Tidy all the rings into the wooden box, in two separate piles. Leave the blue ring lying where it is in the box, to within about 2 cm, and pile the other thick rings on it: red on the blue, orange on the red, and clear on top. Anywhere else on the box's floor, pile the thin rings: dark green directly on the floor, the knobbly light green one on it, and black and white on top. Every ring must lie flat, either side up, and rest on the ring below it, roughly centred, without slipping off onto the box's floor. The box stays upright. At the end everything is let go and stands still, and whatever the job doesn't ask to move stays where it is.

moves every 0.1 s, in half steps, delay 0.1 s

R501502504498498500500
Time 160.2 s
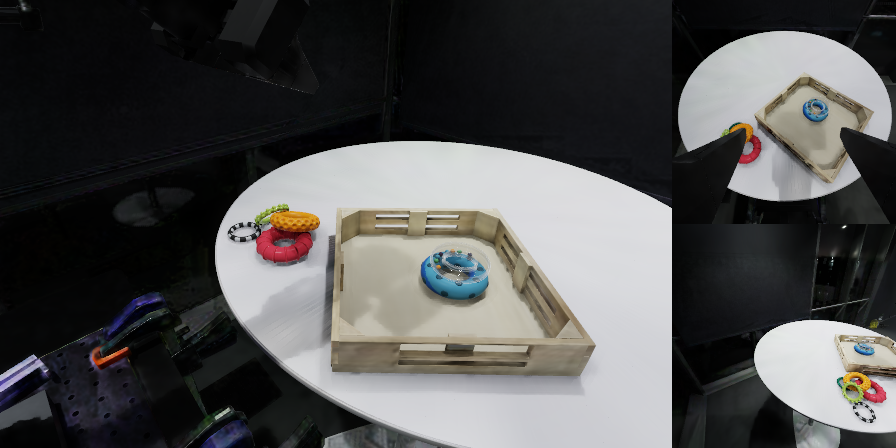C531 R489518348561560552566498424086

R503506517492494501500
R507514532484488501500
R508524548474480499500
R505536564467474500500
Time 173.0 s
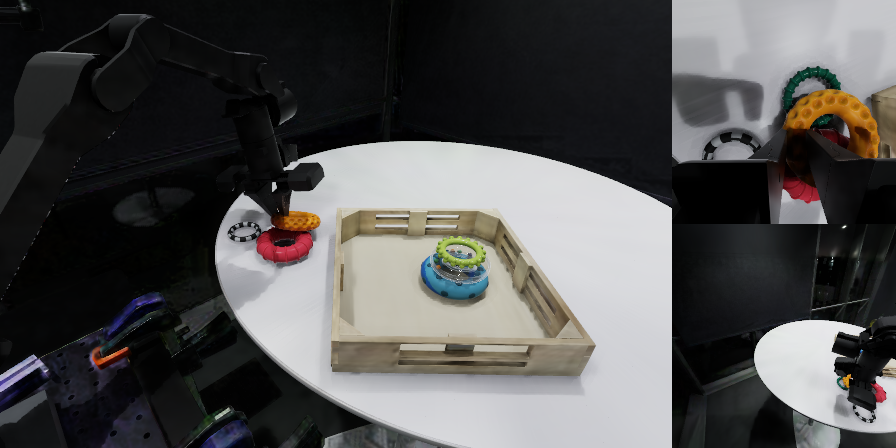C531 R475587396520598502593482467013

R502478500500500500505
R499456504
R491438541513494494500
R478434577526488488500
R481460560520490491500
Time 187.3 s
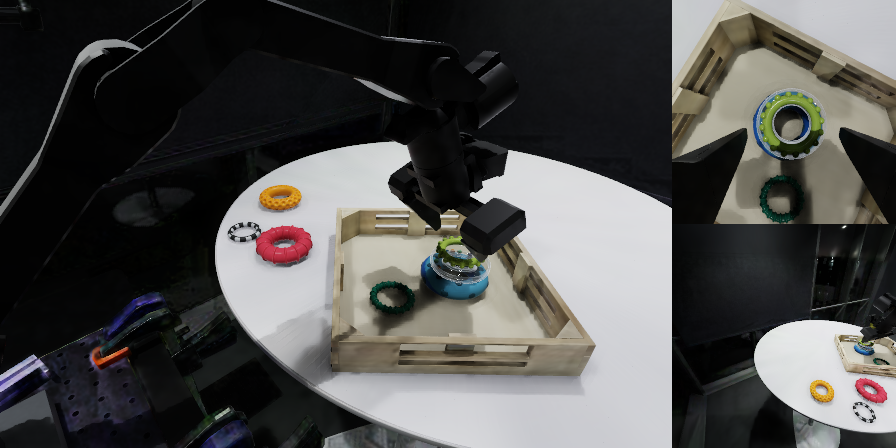C531 R544574357541589519546497411084

R509522506
R508516503502500500495
R506512503502500500495
R502506502500500500473
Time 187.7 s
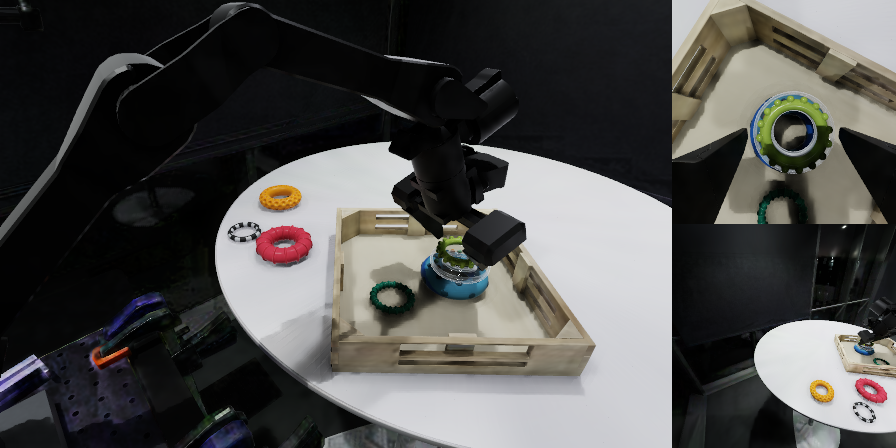C531 R545578358541589519547497412079

R500502500500500500481
R500498498500500500489
R500502500500500500492
R500502500500500500492
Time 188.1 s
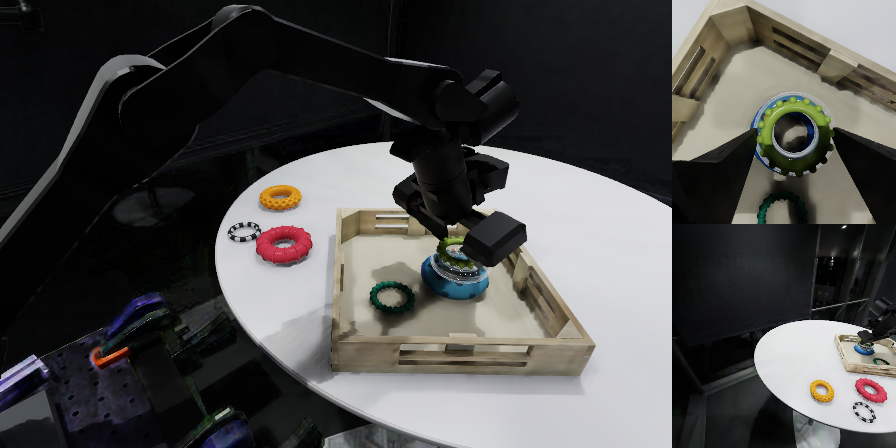C531 R545579358542589519546498411065

R498502500500500500492
R498478500
R498458498
R471446491500516500490
R442446482502530500490
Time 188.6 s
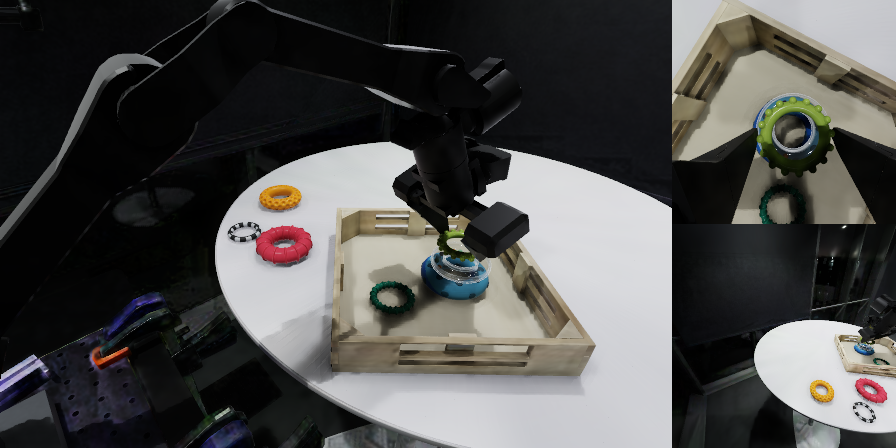C531 R544572357542589518544498410064

R427452477502538502490
R427454479501538504490
R458472486500524502490
R487490494500508500490
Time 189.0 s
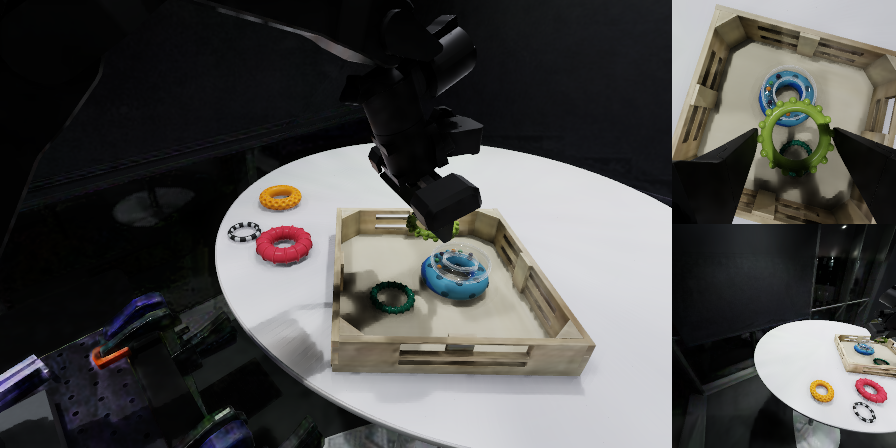C531 R531564354544590507520498402064

hold
hold
hold
hold
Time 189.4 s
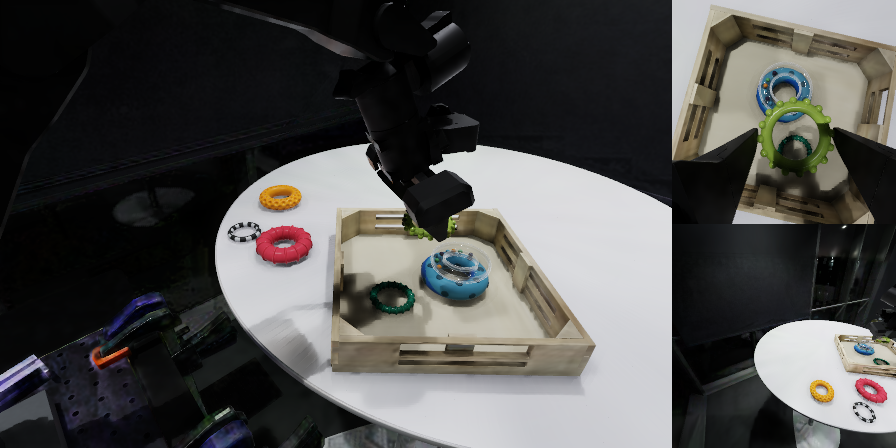C531 R531564354544590508521498402064

R496506499500502500490
R489526496500508500490
R475550491500514500490
R464568485500520500490
R459572480500520500490
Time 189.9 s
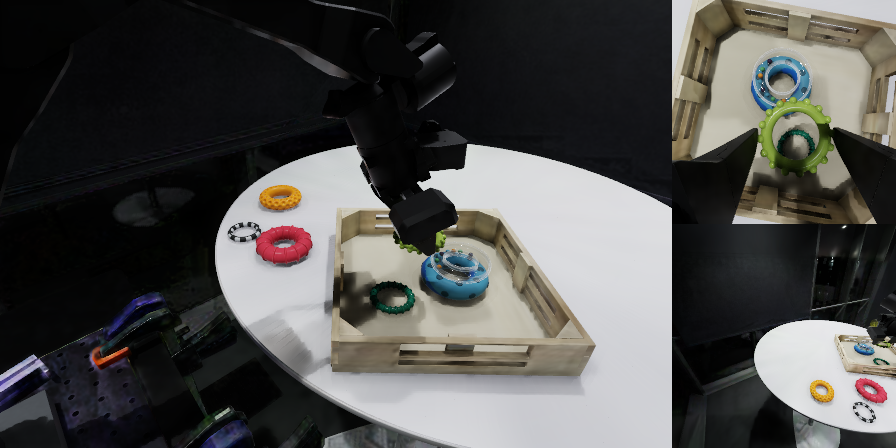C531 R526572352544590504513497401064

R461560479500518498490
R472536485500512498490
R489514494500506498490
hold
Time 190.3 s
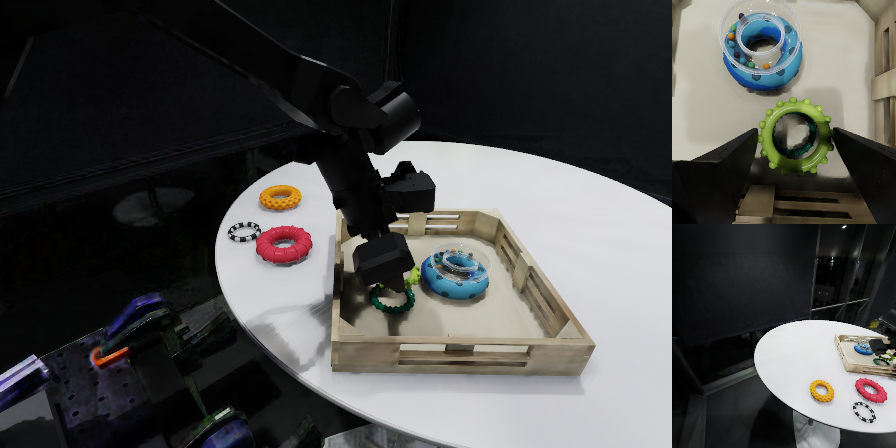C531 R520580349545589500505497400064

hold
hold
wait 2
R500512500
R500524500
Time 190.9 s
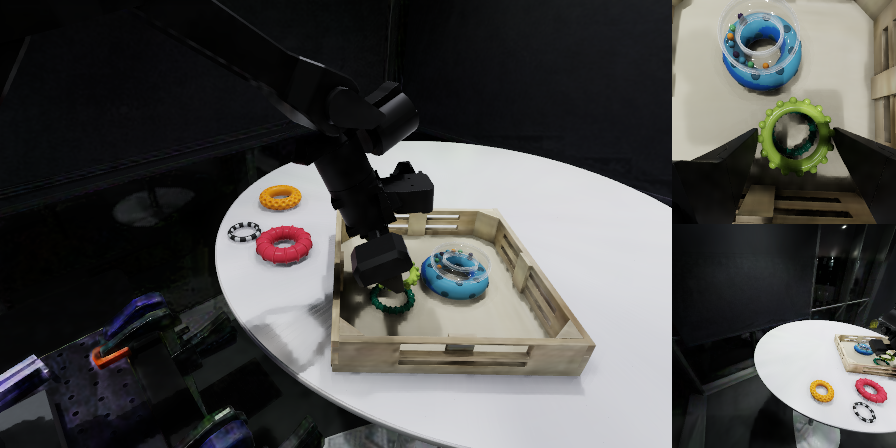C531 R520581349546589499504497400064

R500530498
R502532500
R502524500
R500514500
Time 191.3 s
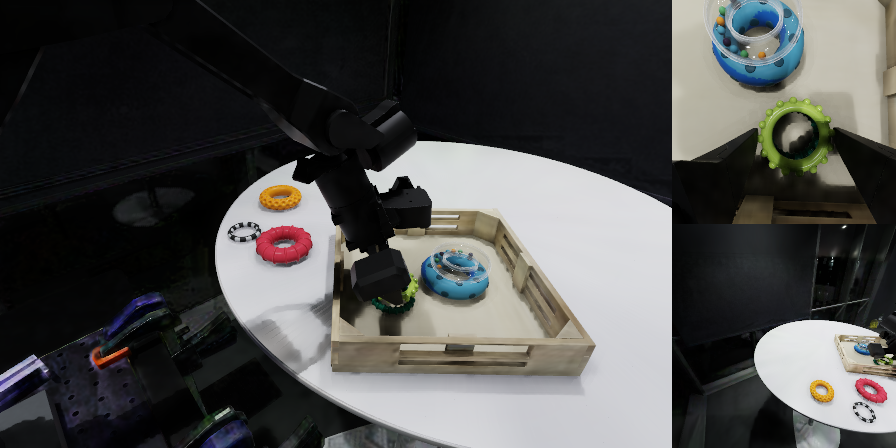C531 R520586349546589499504497400064

R500512500
R500508500500500500520
R500504500500500500520
R500498500500500500514
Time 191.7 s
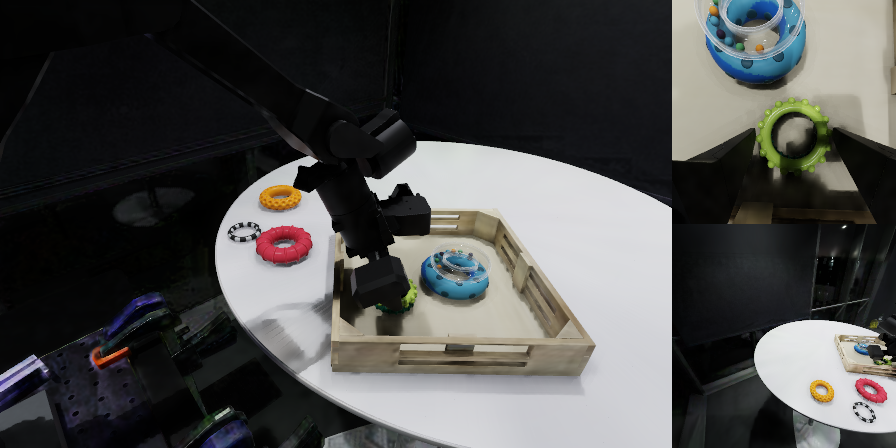C531 R520588349546589499504497400086

hold
hold
hold
hold
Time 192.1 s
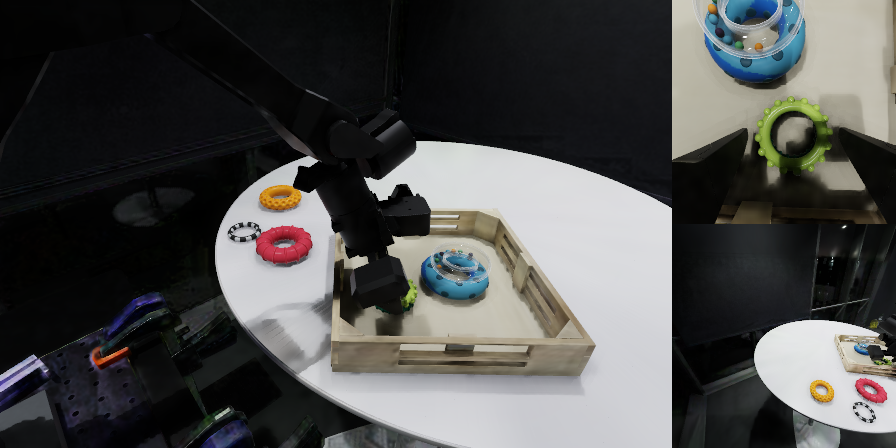C531 R520588349546589499504497400083

hold
R496480499
R490458498
R481444515498488502500
R472446534493474505500
R466446543490466508500
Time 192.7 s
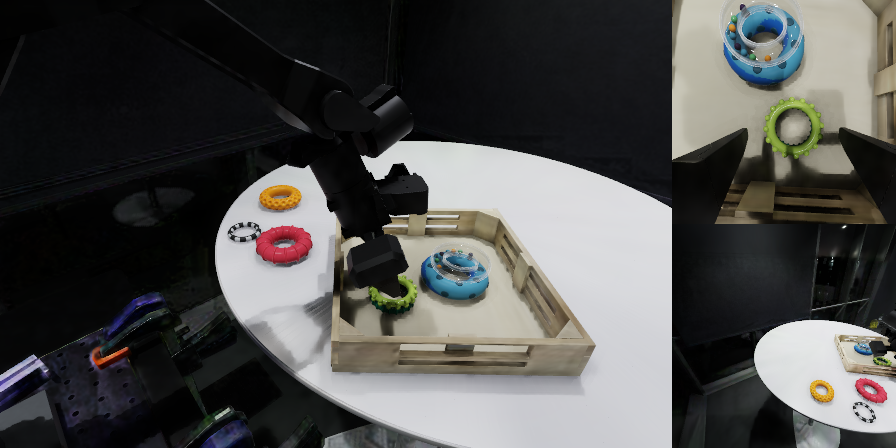C531 R517578351545589501512495401083

R466444541488466508500
R466446541491468506500
R469448539491468506500
R479470525493480505500
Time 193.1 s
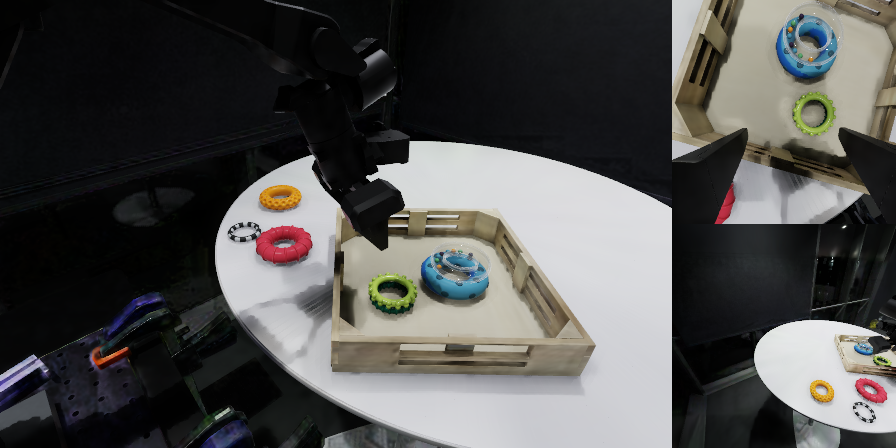C531 R512569359540592504532490406083

R493490507498494502500
hold
hold
hold
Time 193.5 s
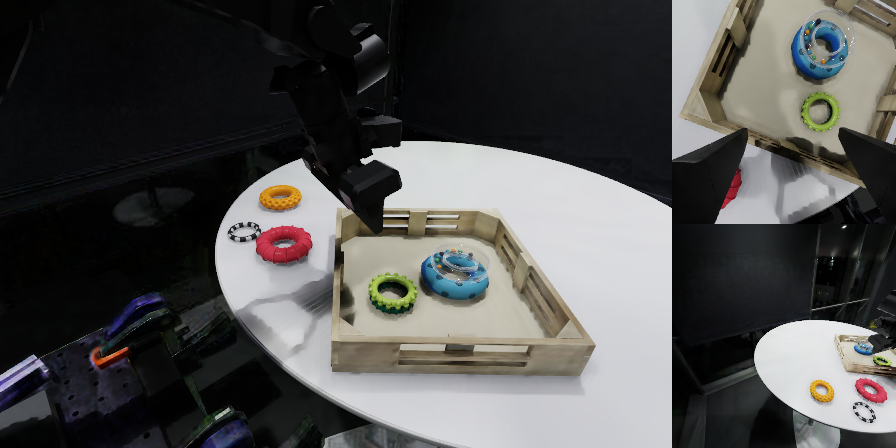C531 R510566361538592505538489408083

hold
R495502505498496502500
R485508518495484503500
R467514537493470507500
R450524550488454508500
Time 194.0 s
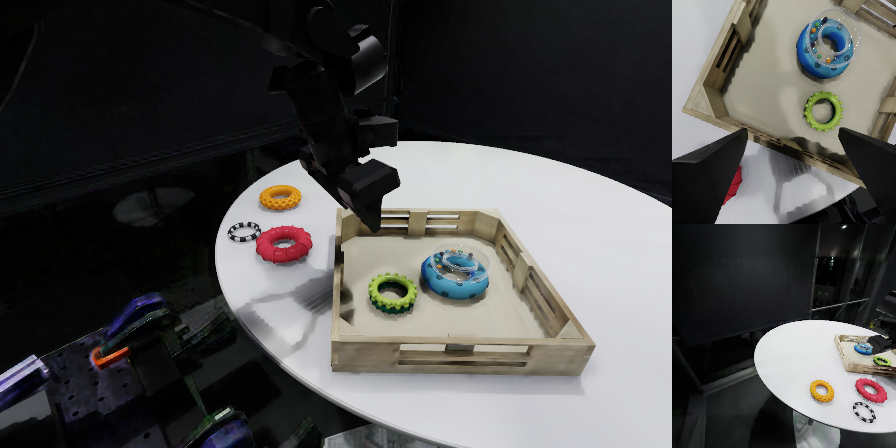C531 R507568364536593506547488412083

R434528563484442511500
R419532569484432511500
R408534571483426513500
R401536568483424513500
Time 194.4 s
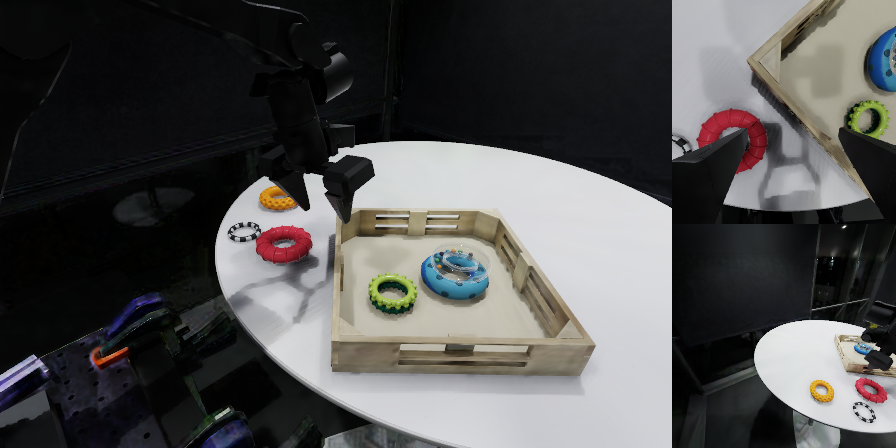C531 R494573376525596509577486438083

R395534563483422513500
R395534554485424514500
R398532547487430514500
R406528538488438512500
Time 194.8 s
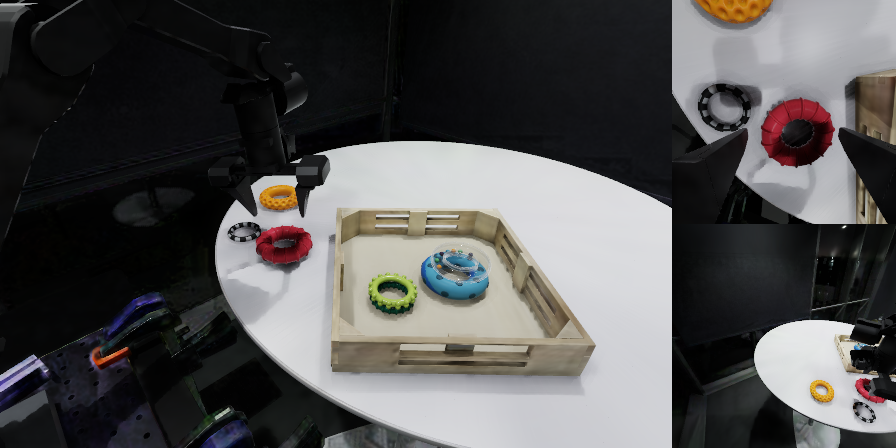C531 R474580388510599508599491487083

R422522527490448508500
R442516518495460507500
R466510510497476506500
R487506504498490502500
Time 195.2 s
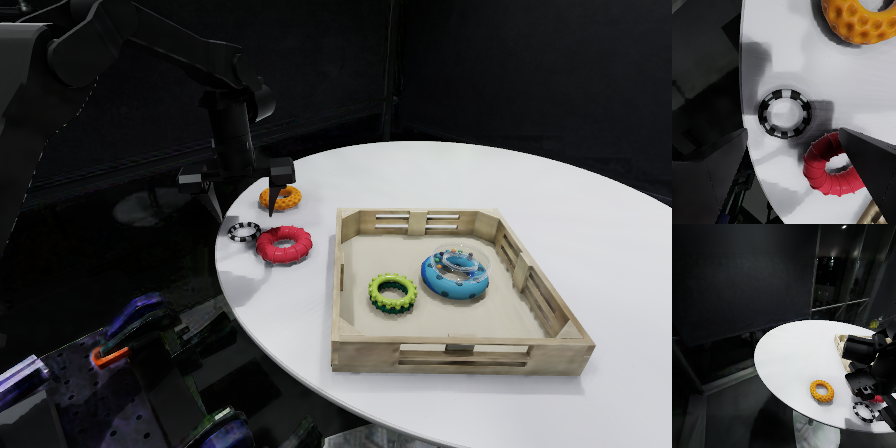C531 R460584393501600504598498520083

R498502502
hold
hold
hold
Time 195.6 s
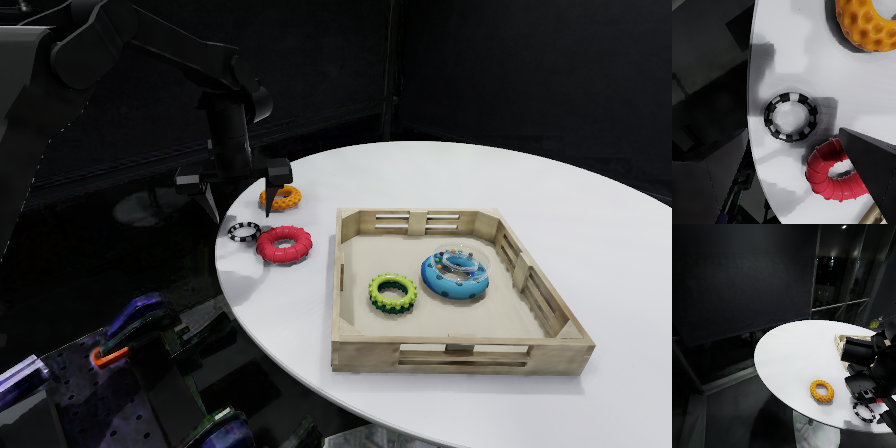C531 R459584393501600503597499523083

R500512500
R500524500
R500530500502500502500
R500532502
R500528502
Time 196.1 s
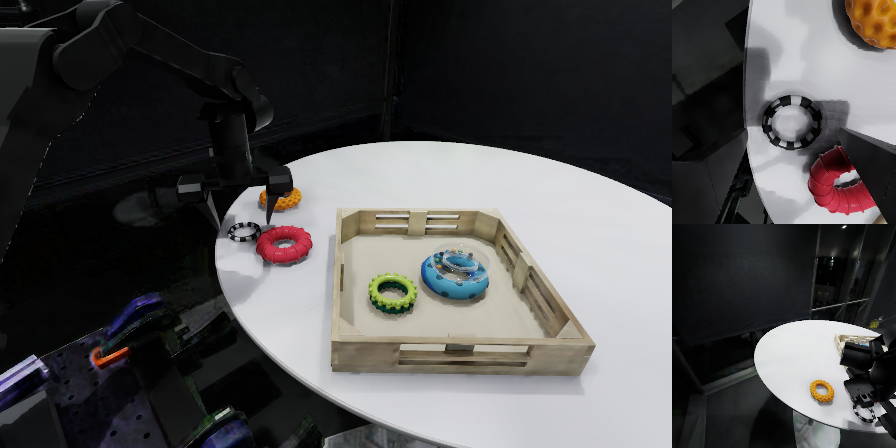C531 R459589393500600504597499523083

R498522502500500500485
R498516500500500500485
R498508500500500500472
R500504500500500500482
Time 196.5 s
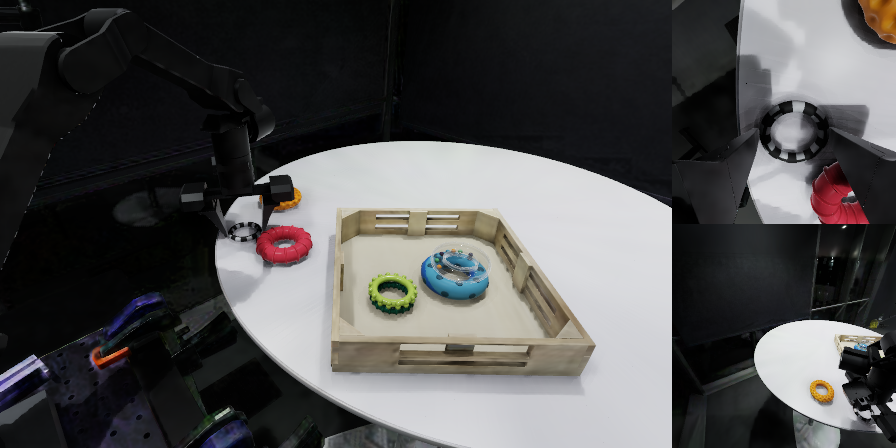C531 R459592393500600505597499522059

R500502498500500500486
R498502498498500500489
R498502500498500500489
R500502500500500500489
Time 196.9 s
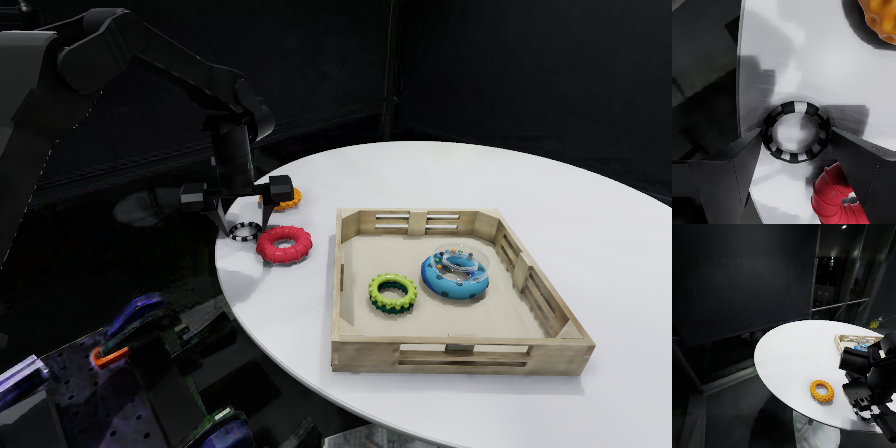C531 R459592393500600505597499523057

R500478498
R498454498
R515428495500506500490
R530414489500514500490
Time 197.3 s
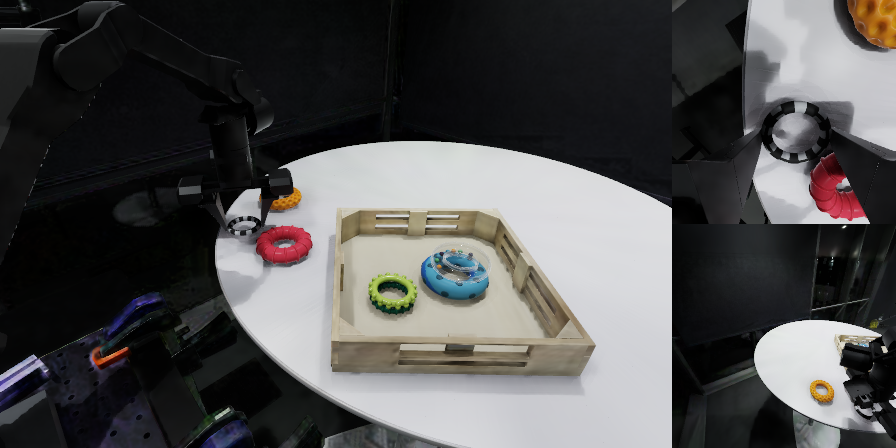C531 R459587393500600504598499522057

R539408489500518500490
R535408488500518500490
R520446491500510500490
R507484497
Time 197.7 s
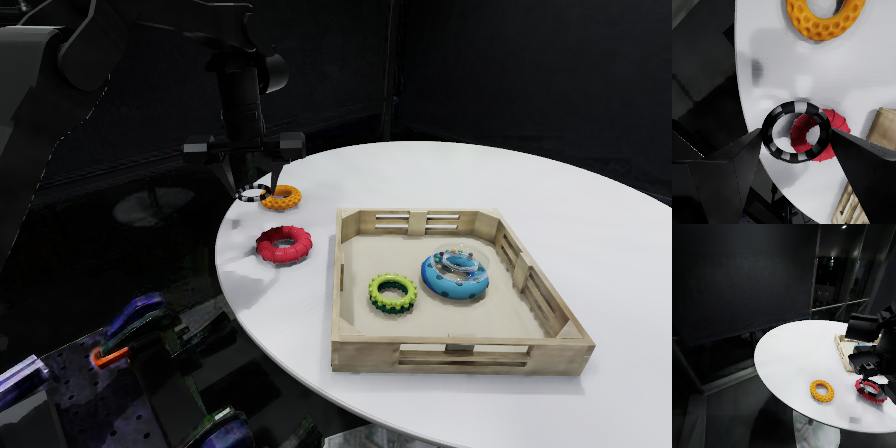C531 R466570391500600504599499511056

R500502502
hold
R500496500
hold
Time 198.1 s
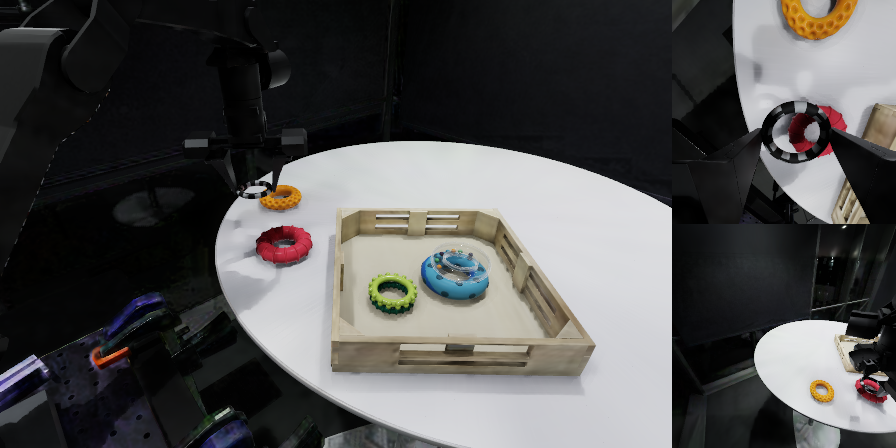C531 R466570391500600503599499510056

hold
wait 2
R515500495500506500490
R553504479502526500490
R602508453502552500490
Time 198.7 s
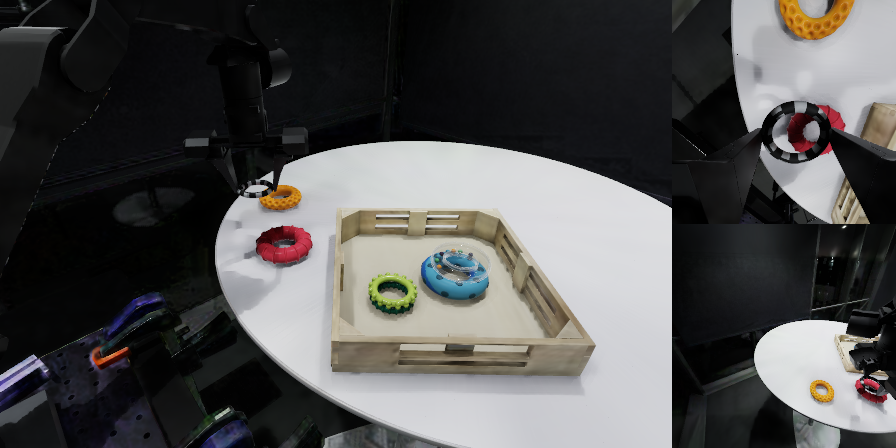C531 R468570390501600504600499507056

R641514426500572500490
R660516401500586500490
R661516381502592500490
R647516368502590500490
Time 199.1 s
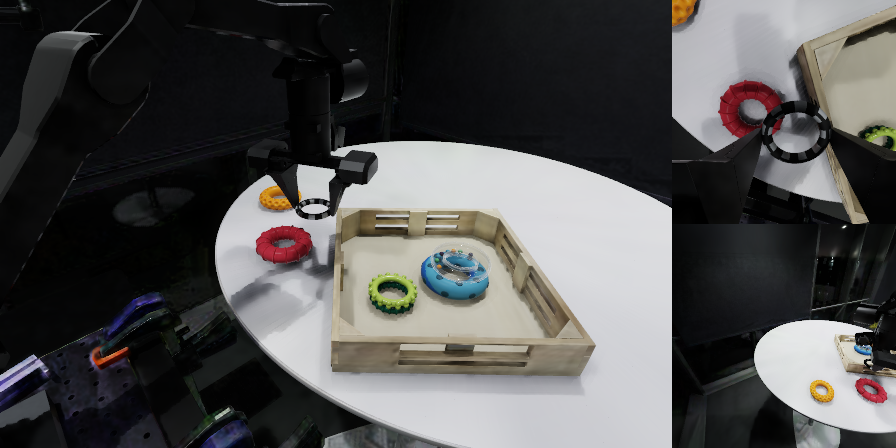C531 R499572370504600504586498450056

R622514372502580500490
R590512392500564500490
R553508432500538500490
R519504473500516500490
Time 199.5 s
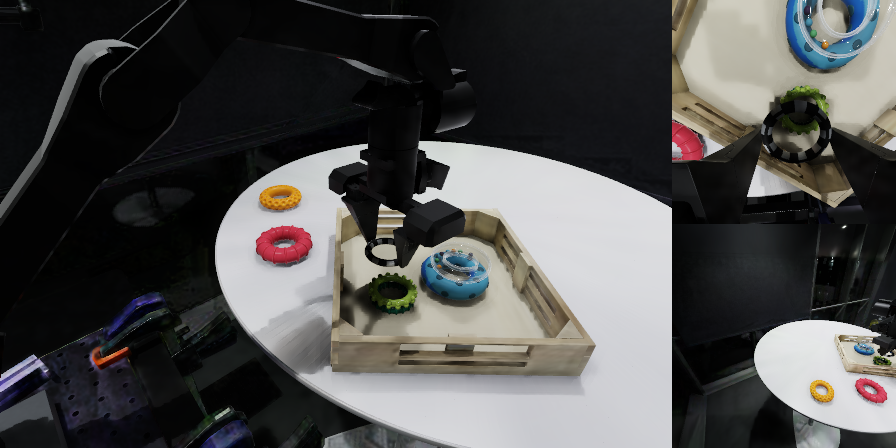C531 R517574350506600502557498418056

R503502496
hold
hold
hold
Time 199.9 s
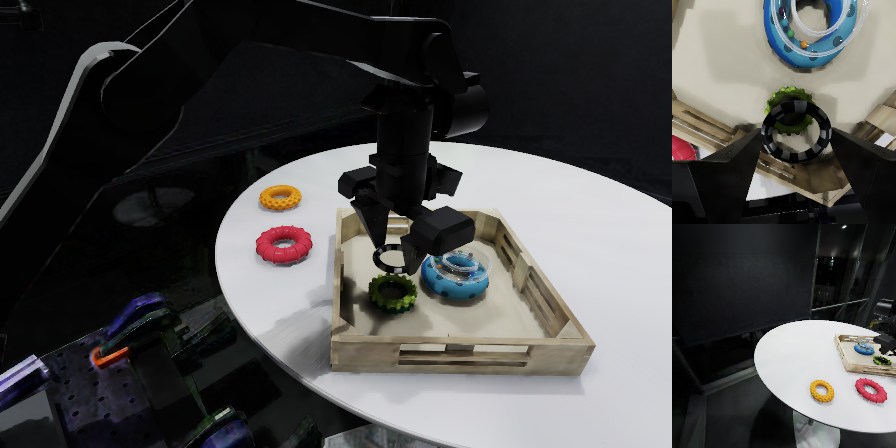C531 R519575348506600501554498416056

hold
R500514500
R500524500
R500530500
R500530500
R500532500
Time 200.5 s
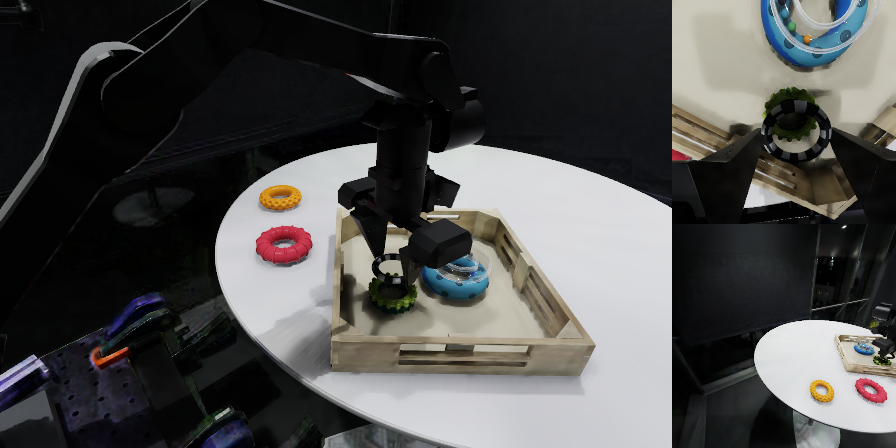C531 R519580348506600501554498416056

R502530500
R502524500
R500518502
R500514502
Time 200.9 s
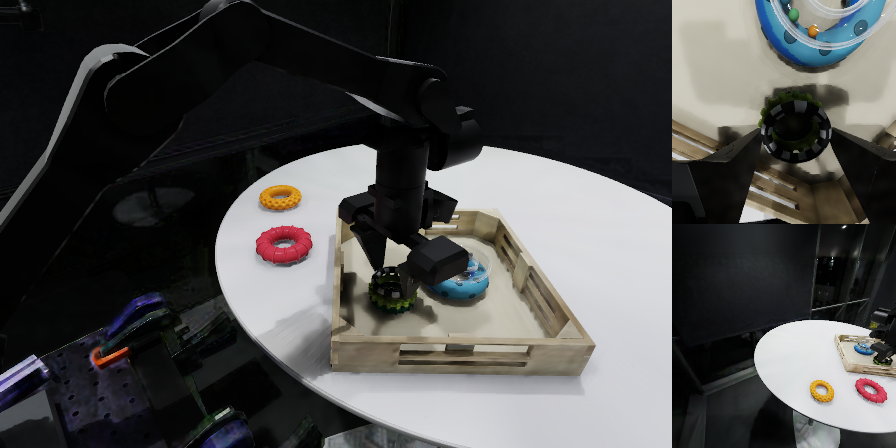C531 R519585348506600501554498416056

R500508500500498500516
R500502500500498500516
R500500500500500500513
hold
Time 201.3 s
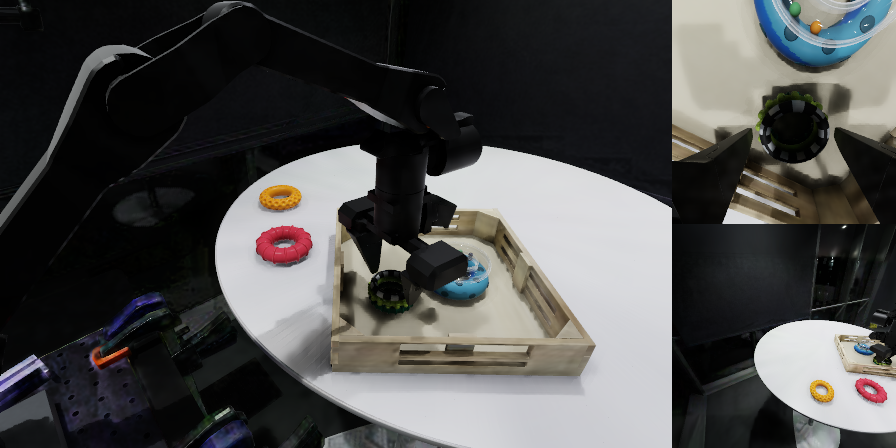C531 R519586348506600501554498416074

hold
hold
R500478500
R498456498
R536440504506506487468
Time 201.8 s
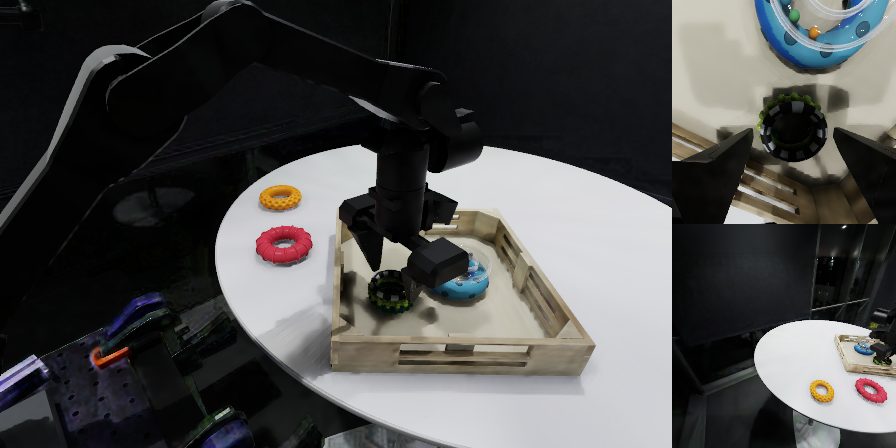C531 R519582348506600501554498416073

R571436511512514476468
R554462508509512483482
R518488501503504494500
hold
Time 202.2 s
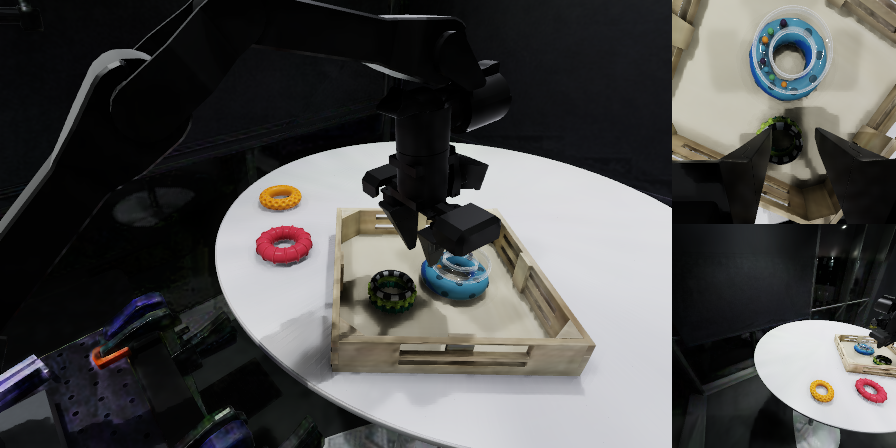C531 R528574349516598506548497413041

hold
hold
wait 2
R540498503506510489500
R613490506518526467500
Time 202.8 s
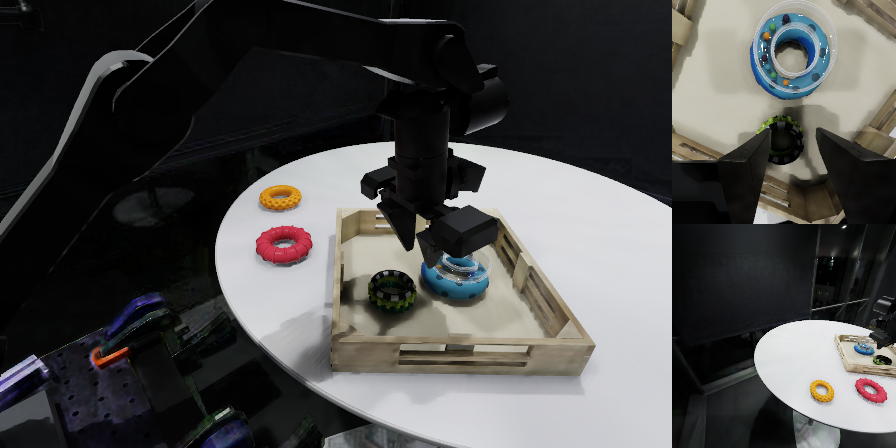C531 R530575350518598507548497412041

R632484501522530459500
R575488499512518478500
R518494501503506494500
R497500504
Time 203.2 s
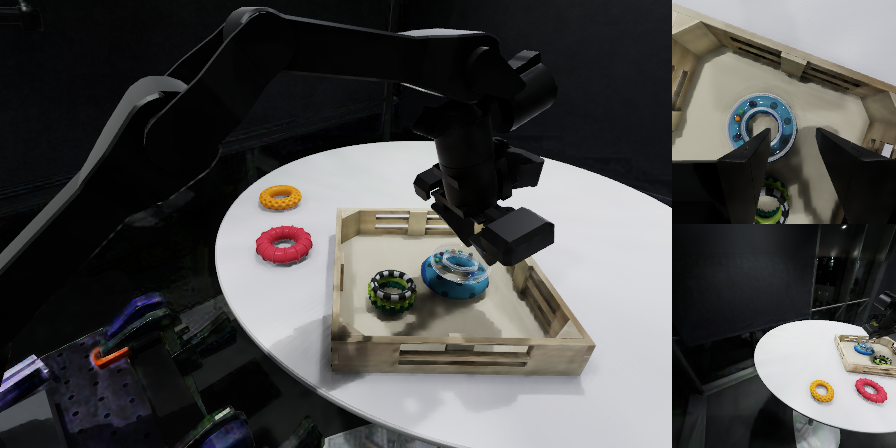C531 R547573350536593511534498406041

hold
hold
hold
hold
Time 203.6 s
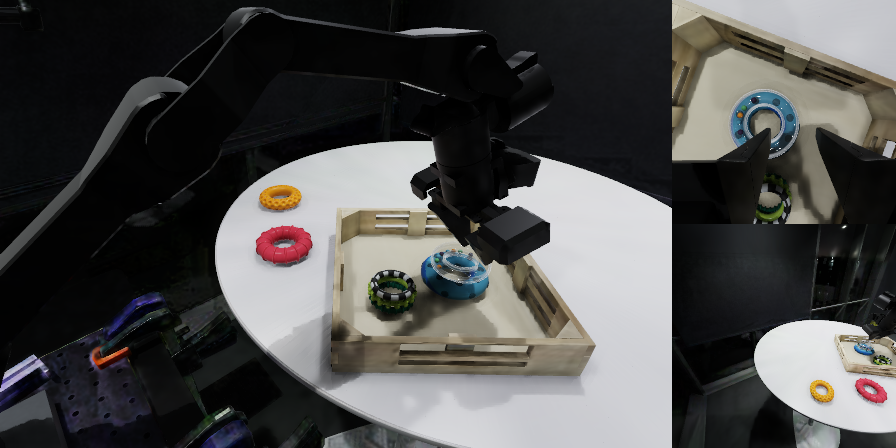C531 R547573350536593511534498406041

hold
R504512503
R505524505
R506532503
R508530501
R508530503498498500500
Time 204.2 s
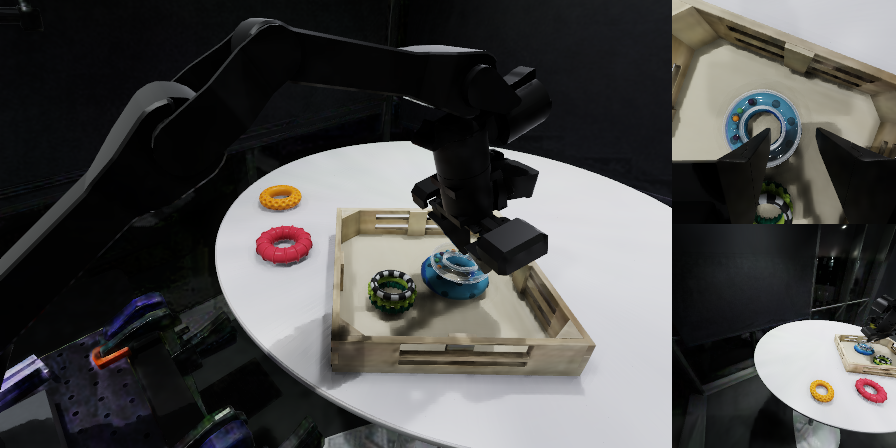C531 R548578350536593511534498406041

R508528503
R506528503
R504520503500500500489
R502514500500500500489
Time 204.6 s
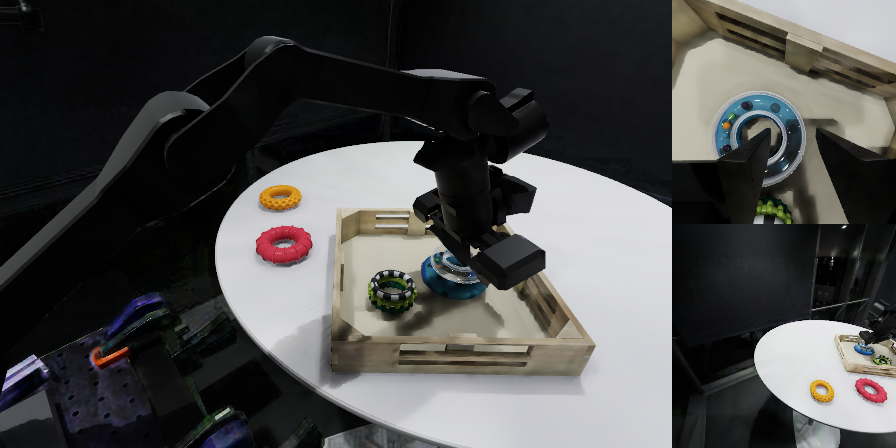C531 R549584351536593511535497406033

R502506498500500500476
R500502500500500500482
R500498500500500500488
R500500500500500500490
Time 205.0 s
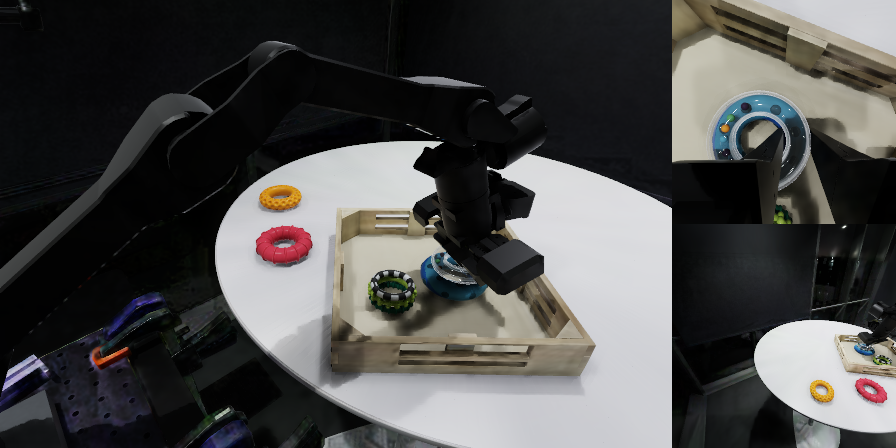C531 R549585351536593511535497406019

R500500500500500500490
R500500500500500500490
R500478500
R498456500
R490446508503496496490
R483446517503492494490
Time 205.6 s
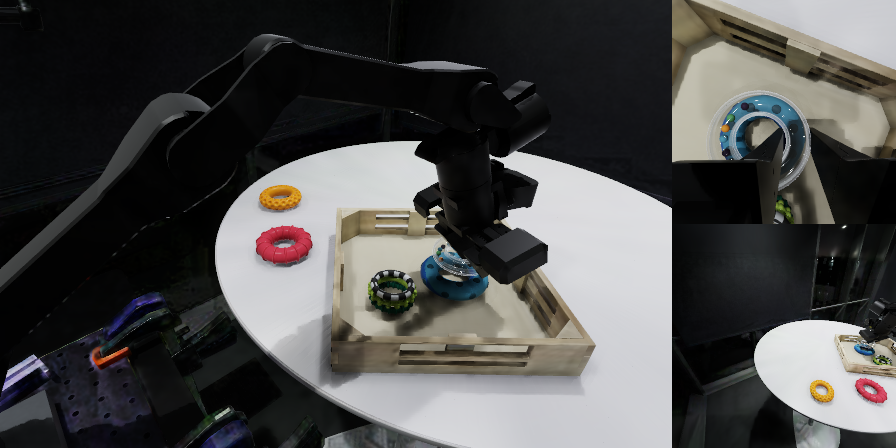C531 R549579351536592511535497406019

R488470512501494496490
R495490505
hold
hold
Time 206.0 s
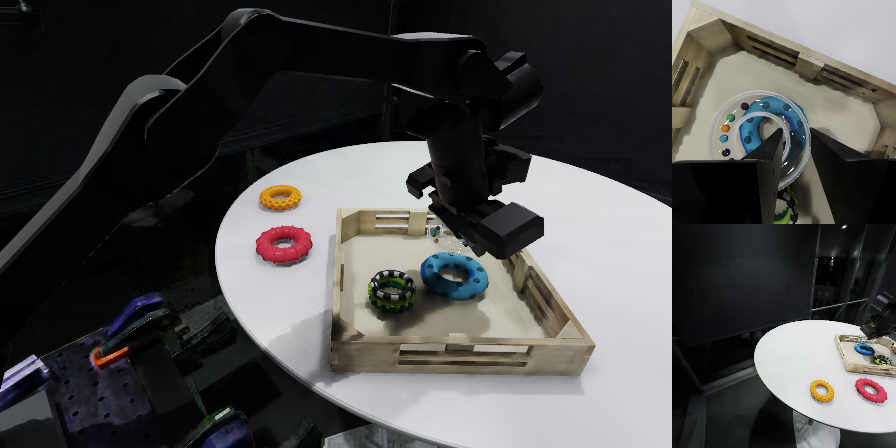C531 R547574353538592513538497407019

hold
hold
R490504512500492500490
R462520542498470502490
R429538571497446504490
